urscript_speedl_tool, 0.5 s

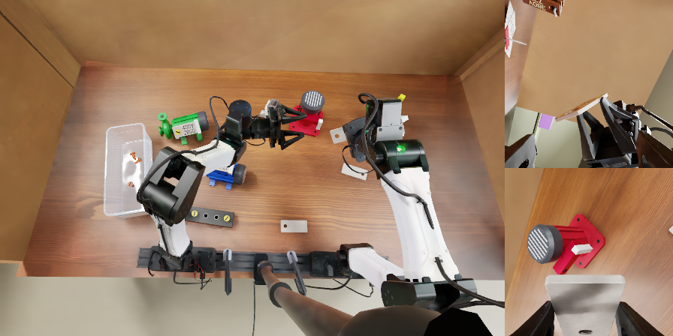R 265 657 355, 4 78 63, 38 57 -73, 40. L 132 684 393, 100 2 9, -1 -94 35, 63. Camera 930, -1 93 36, 100 1 0

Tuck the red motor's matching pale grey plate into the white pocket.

speedl(in_tool([-0.007, -0.024, 0.040, 0.57, -0.27, 0.20]), a=5) # right
rq_move(176) # right
speedl(in_tool([0.000, 0.000, 0.000, 0.00, 0.00, 0.00]), a=5) # left
rq_move(84) # left
